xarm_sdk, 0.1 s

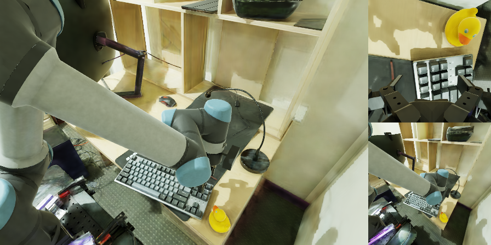R 449 -307 71, -19 -6 -98, -97 -13 19, 85. Camera 106 -467 668, 61 45 -65, 60 -80 0
arm.set_servo_cartesian([448.9, -306.7, 70.8, 168.8, -1.9, -82.2])
arm.set_gripper_position(846)

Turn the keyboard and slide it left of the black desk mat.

arm.set_servo_cartesian([441.1, -301.8, 71.5, 167.3, -0.1, -77.7])
arm.set_gripper_position(848)
